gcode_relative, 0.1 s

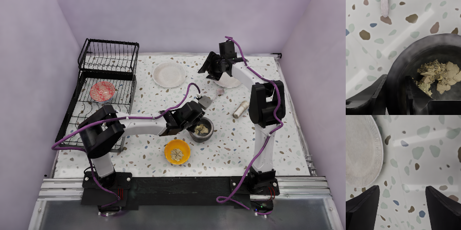R 524 -105 95, 58 37 -72, -16 -82 -55, 52. L 257 -56 82, 59 -48 -65, -63 -77 -1, 19. Camera -195 32 942, 49 1 -87, 4 -100 1

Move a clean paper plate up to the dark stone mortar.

T1 G91 G1 X7.2 Y6.4 Z-2.5 A1.5 B-0.1 C1.4 S51.5
T2 G91 G1 X0.0 Y0.0 Z0.0 A0.0 B0.0 C0.0 S0.0
